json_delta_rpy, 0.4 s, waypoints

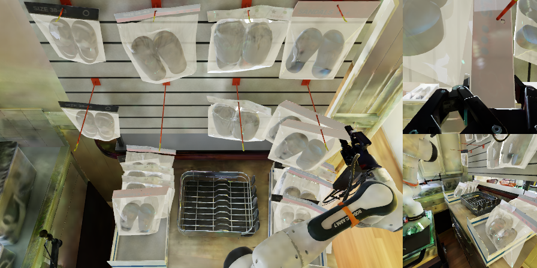R 631 -487 653, 96 27 1, -1 -1 100, 55. Camera -16 2 1504, 59 2 -80, 3 -100 0

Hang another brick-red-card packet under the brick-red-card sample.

{"arm": {"position": {"x": 6.2, "y": 2.8, "z": -3.7}, "rotation": {"roll": -0.3, "pitch": 0.8, "yaw": -0.8}, "grip": 0.17}}
